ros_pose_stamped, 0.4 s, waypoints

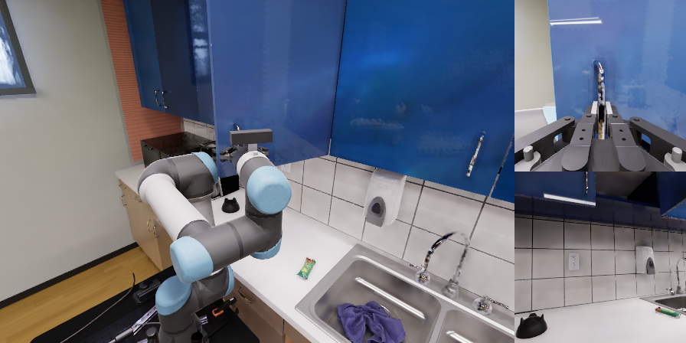R 205 -115 666, 50 86 0, 86 -50 0, 7. Camera -235 -624 872, 65 65 -38, 71 -71 0
pose: {position: {x: 0.2053, y: -0.1147, z: 0.6659}, orientation: {x: -0.614, y: -0.354, z: -0.612, w: 0.351}}
gripper: {position: 0.0073}

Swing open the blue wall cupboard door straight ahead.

pose: {position: {x: 0.2022, y: -0.1525, z: 0.6669}, orientation: {x: -0.613, y: -0.356, z: -0.611, w: 0.353}}
gripper: {position: 0.0000}
